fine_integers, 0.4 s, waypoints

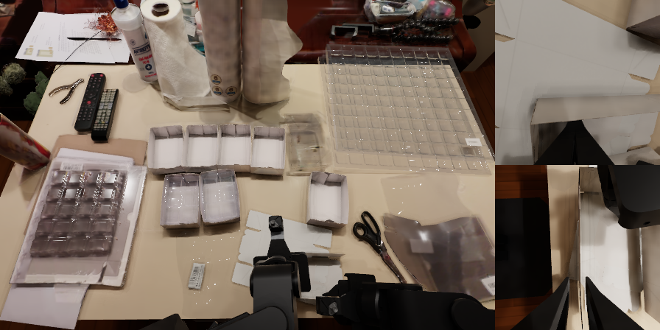R 313 -89 36, 8 46 -89, 100 -5 6, 17. L 383 -11 15, 26 -24 -93, 1 -97 25, 0. Camera 319 79 635, 45 -1 -90, -1 -100 1
31279,-8888,3606,-20185,-19444,-5537,1691,38317,-1051,1539,28617,610,3820,0

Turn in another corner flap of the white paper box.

31954,-11393,7264,-19580,-18844,-6179,5541,37934,-867,946,28776,546,3516,0
